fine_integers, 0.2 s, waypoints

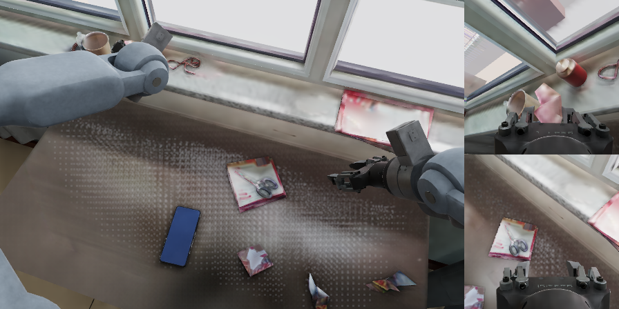R 504 -130 258, 37 37 -85, 71 -70 0, 59. L 659 462 287, 58 57 -58, 3 -73 -68, 43. Camera 123 1 916, 46 15 -87, 31 -95 0
50384,-12998,25801,-26171,-10921,-7412,5859,65883,46197,28733,-22827,2505,-7468,4272

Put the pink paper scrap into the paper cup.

50452,-12971,25764,-26161,-10836,-7568,5957,65676,47505,29463,-21613,5699,-6700,3820
